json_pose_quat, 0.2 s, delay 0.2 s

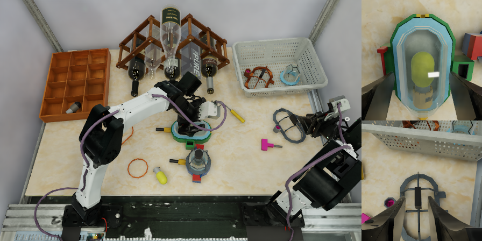R 321 -448 118, 91 35 -23, 34 -94 -11, 30. L 321 -45 61, -3 -50 -87, -100 7 -1, 74. Camera -153 -37 957, 48 4 -87, 0 -100 -4
{"right": {"position": [0.321, -0.448, 0.118], "rotation": [0.147, -0.776, -0.101, -0.604], "gripper": 0.030}, "left": {"position": [0.321, -0.045, 0.061], "rotation": [0.185, 0.658, -0.708, 0.179], "gripper": 0.074}}

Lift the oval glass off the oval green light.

{"right": {"position": [0.321, -0.445, 0.124], "rotation": [0.151, -0.772, -0.111, -0.608]}, "left": {"position": [0.321, -0.046, 0.061], "gripper": 0.075}}
